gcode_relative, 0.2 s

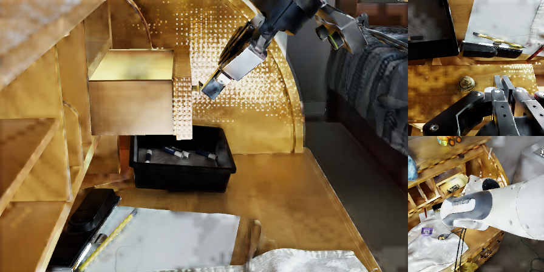R 608 -83 210, 60 20 -78, -32 95 0, 0. Camera 440 544 396, 26 -89 -37, -96 -28 0

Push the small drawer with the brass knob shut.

G91 G1 X25.2 Y8.3 Z0.5 A-0.1 B-0.1 C-0.1 S0.0
